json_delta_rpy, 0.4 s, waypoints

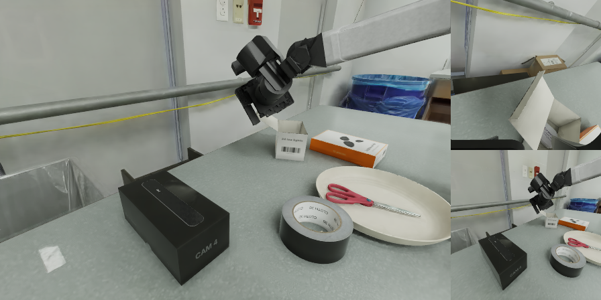R 591 25 142, 62 -65 -44, -50 -76 42, 69. Camera 280 565 317, 59 -69 -42, -76 -65 0

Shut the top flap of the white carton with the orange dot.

{"arm": {"position": {"x": 17.0, "y": -25.9, "z": -13.9}, "rotation": {"roll": -10.9, "pitch": 9.5, "yaw": 1.7}, "grip": 0.95}}
